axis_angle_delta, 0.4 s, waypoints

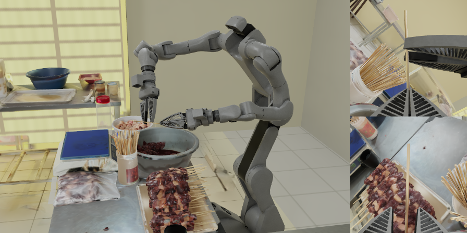R 563 194 322, 19 63 -75, 57 -69 -45, 32. L 488 173 291, 92 -36 -15, -10 -58 81, 0. Camera 968 1692 905, -32 -88 -34, -94 34 0

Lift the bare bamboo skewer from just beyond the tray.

right position: 0.3 0.2 -0.4; rotation: -0.12 -0.24 -0.96 0.4; gripper: 3.0
left position: 0.0 0.0 0.0; rotation: -0.47 -0.87 -0.14 0.1
